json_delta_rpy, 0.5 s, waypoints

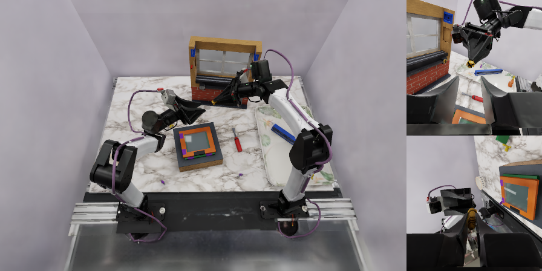R 380 -25 276, 20 89 -42, -17 -39 -90, 11. L 351 49 271, 42 -86 28, -90 -35 27, 40. Camera -167 47 949, 50 -1 -87, -2 -100 0

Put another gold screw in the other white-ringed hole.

{"right": {"position": {"x": 0.9, "y": 5.7, "z": 13.3}, "rotation": {"roll": 2.4, "pitch": -1.0, "yaw": 2.1}, "grip": 0.00}}
